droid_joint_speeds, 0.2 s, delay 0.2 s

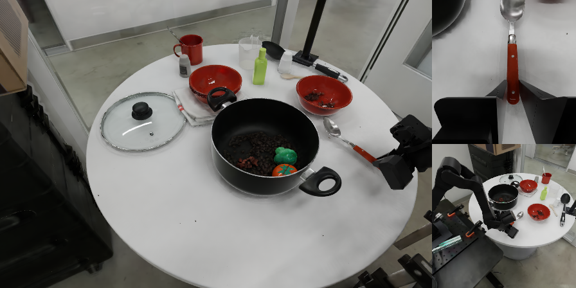R joints -36 136 51 21 -22 -33, 353 -178 36, 55 6 -83, 4 -100 -5, 13. Camera 289 348 519, 53 -37 -76, -57 -82 0

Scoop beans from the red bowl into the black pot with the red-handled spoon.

[0.01, 0.06, 0.03, 0.00, 0.03, -0.04, 1.00]
